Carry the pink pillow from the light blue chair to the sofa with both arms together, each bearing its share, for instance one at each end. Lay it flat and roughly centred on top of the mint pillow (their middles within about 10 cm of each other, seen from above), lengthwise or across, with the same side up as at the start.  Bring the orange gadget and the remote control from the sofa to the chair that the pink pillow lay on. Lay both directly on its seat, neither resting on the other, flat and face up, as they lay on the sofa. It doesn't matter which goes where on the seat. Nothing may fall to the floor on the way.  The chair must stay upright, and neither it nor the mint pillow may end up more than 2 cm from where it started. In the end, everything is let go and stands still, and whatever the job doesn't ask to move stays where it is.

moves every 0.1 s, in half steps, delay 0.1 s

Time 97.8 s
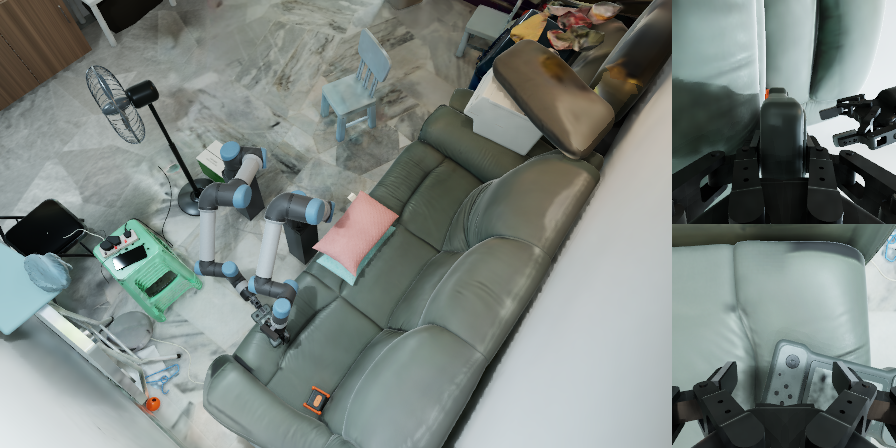C563 R425999371480595477419498559085 L407999407566500425500400500032

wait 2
R504502489500498500500
R514502459497496503500
R535504415492494507500
R560510364488490510500
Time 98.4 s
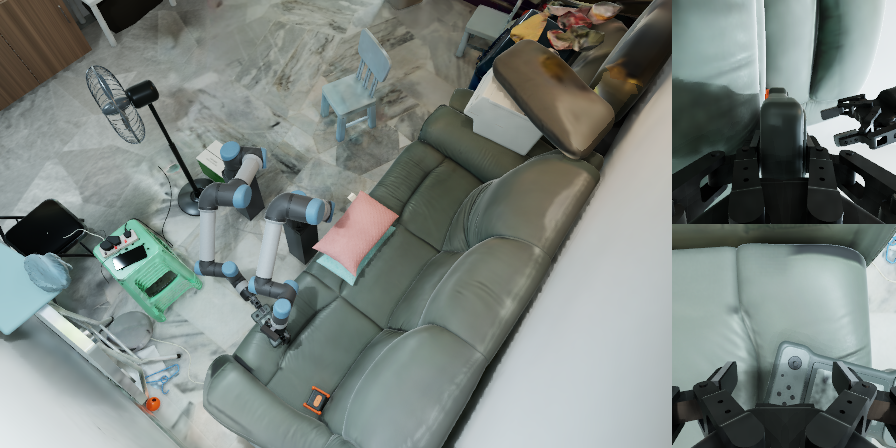C563 R426999369480595476419498559085 L407999407566500425500400500032

R591518321483488514500
R625526286479486515500
R608524328484488512500
R632532320481488511500
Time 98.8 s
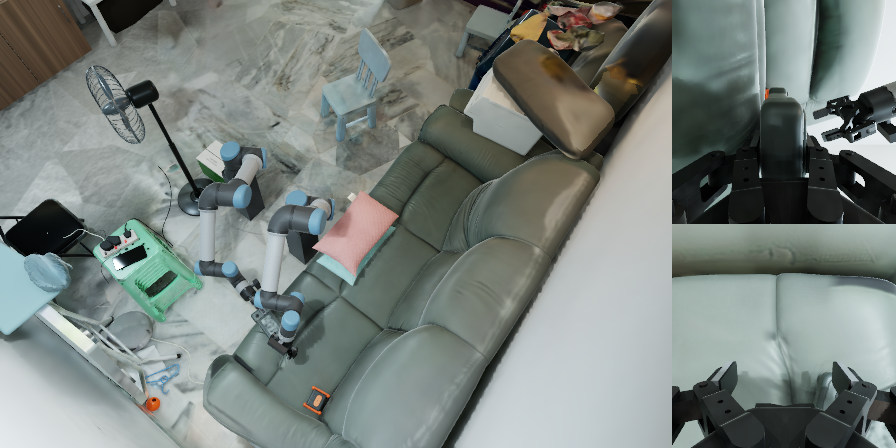C563 R435999350477592469417497555085 L407999407566500425500400500032

R655540321478488511500
R683548318474486512500
R651544359479490510500
R660548373479490510500
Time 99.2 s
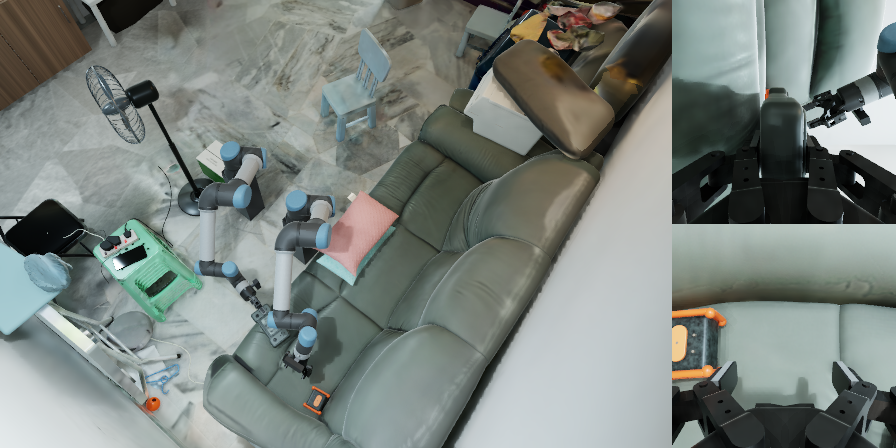C563 R455999326474587458414498550085 L407999407566500425500400500032

R655548392481490509500
R647548407482492507500
R621542429485492505500
R584532454491494502500
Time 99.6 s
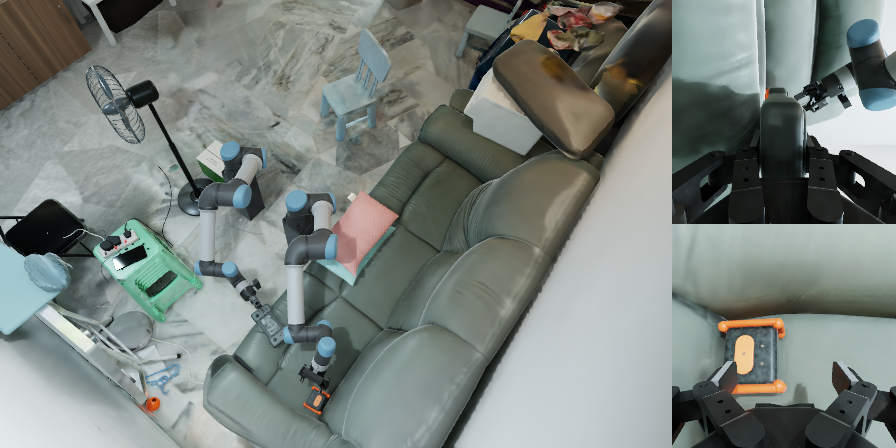C563 R471999314473583451412499548085 L407999407566500425500400500032

R550524475494496500500
R526518488
R512514495
R506514498
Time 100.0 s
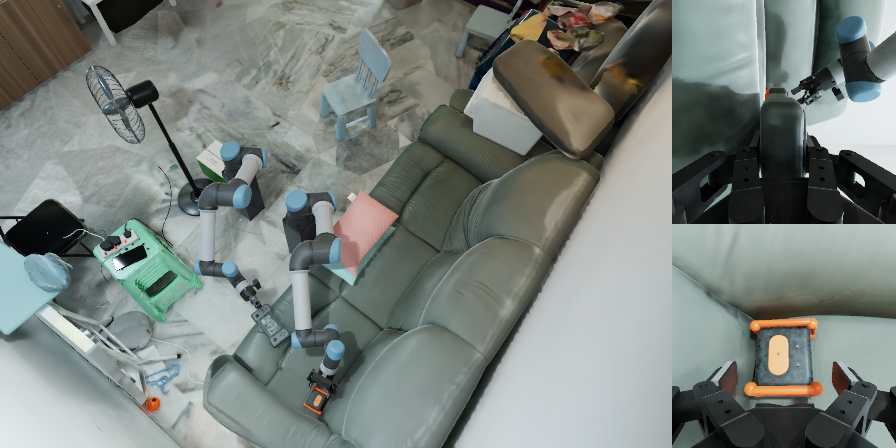C563 R479999310473581448411500546085 L407999407566500425500400500032

R502512499
R502512499
R500510500
R500506500
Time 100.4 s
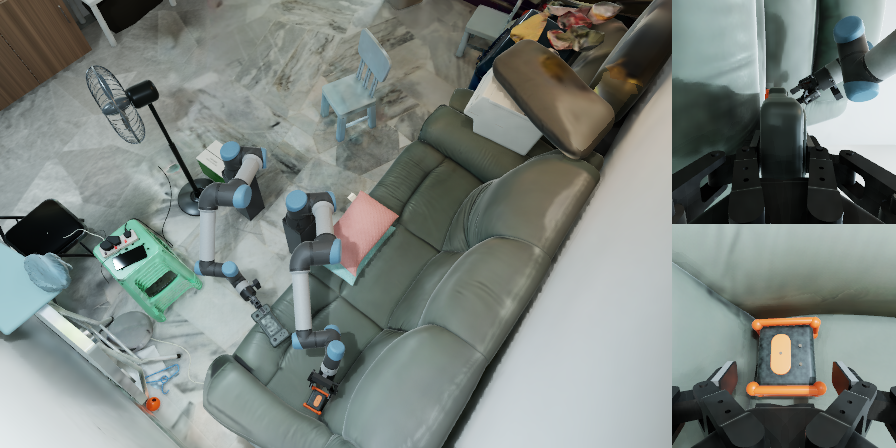C563 R479999310473581448411500546085 L407999407566500425500400500032

hold
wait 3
L497492497
L494468490500506500490
L487428482500514500490
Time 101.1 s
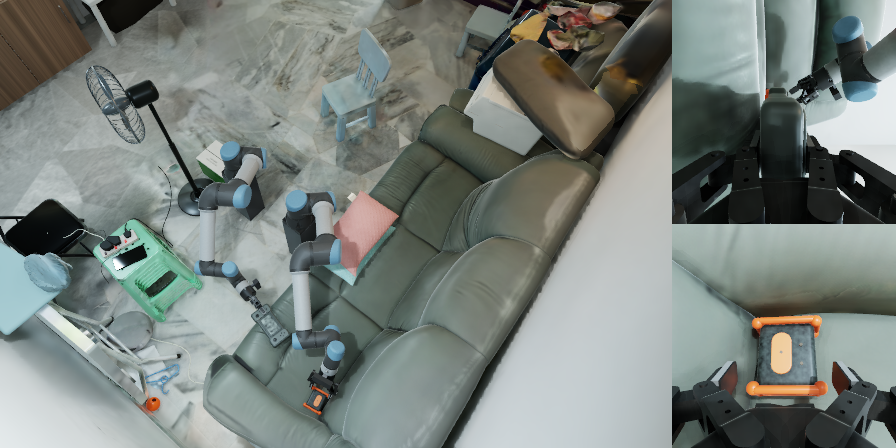C563 R479999310474581448411500546085 L407999407566500425500400500032

L478378474500524500490
L468324472500536500490
L459278477500546500490
L450238491500554500490
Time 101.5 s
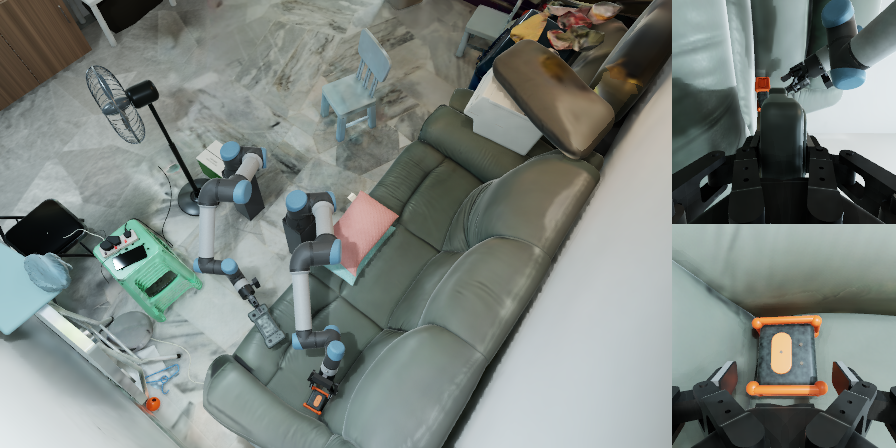C563 R479999310474581448411500546085 L405999404559501420500400500032

L459286498500544500490
L449266518499548498490
L439246542499554498490
L450296540499544498490
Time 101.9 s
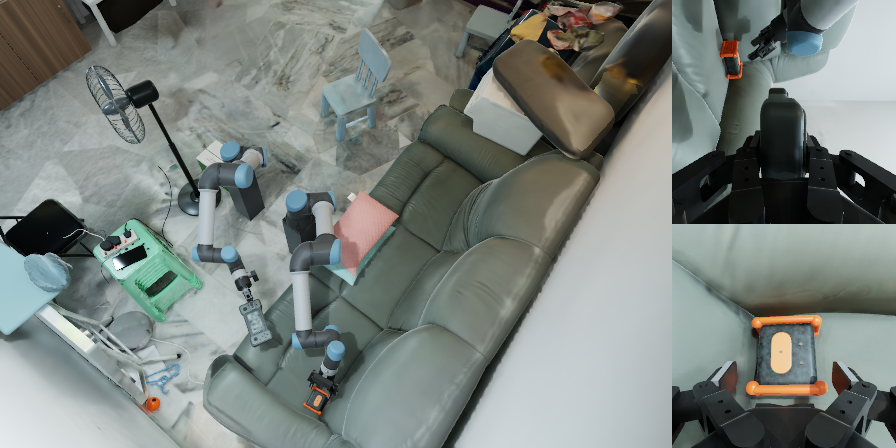C563 R479999310474581448411500546085 L399999403542501409500400500032

L437268568500552500490
L426250601500558500490
L440298589500546500490
L426278622498554501490
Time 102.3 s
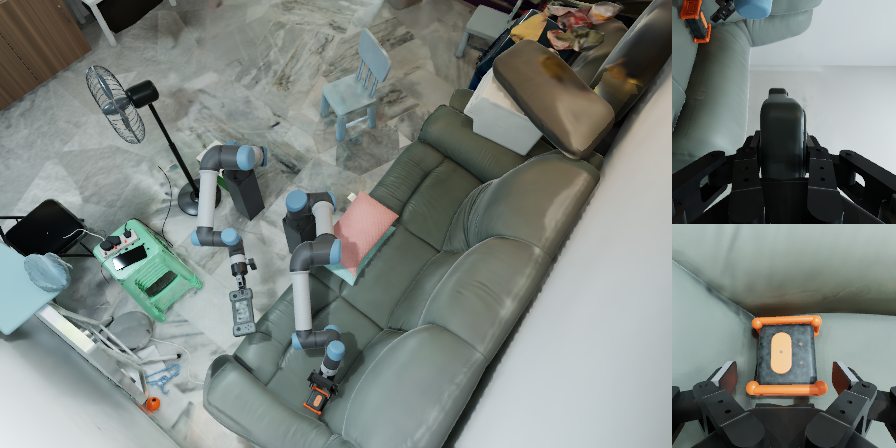C563 R479999310474581448411500546085 L391999410521501402500400499032

L416270654498558501490
L432318630498546501490
L421308663500552500490
L415310690500554500490
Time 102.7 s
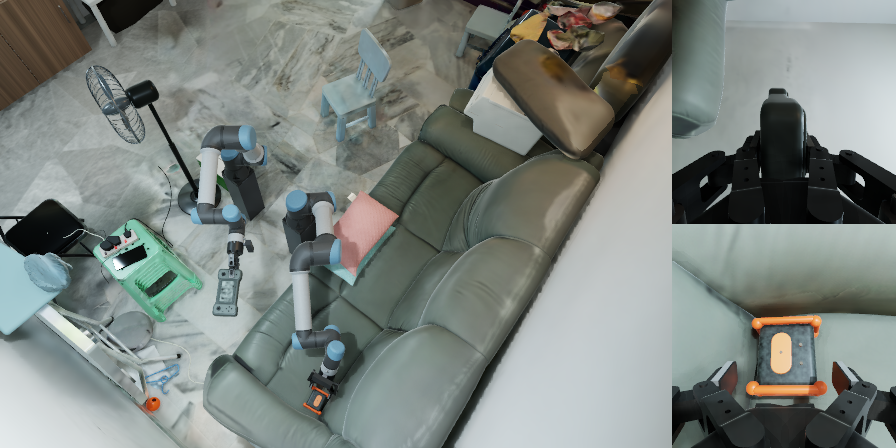C563 R479999310474581448411500546085 L381981425499500400500400500032

L432352657500542500490
L426350680500546500490
L425358692500546500490
L421364703500546500490
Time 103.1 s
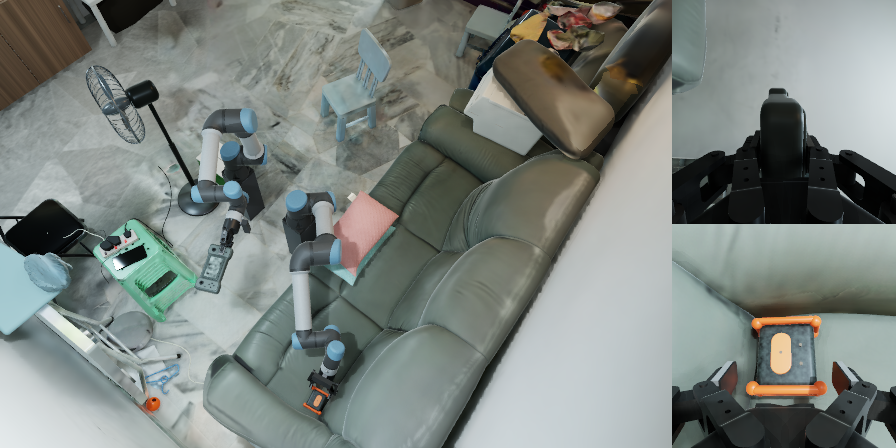C563 R479999310474581448411500546085 L372961444480500402500400499032

L440396663500536500490
L443412655499532498490
L453430633499528498490
L464446605499522498490
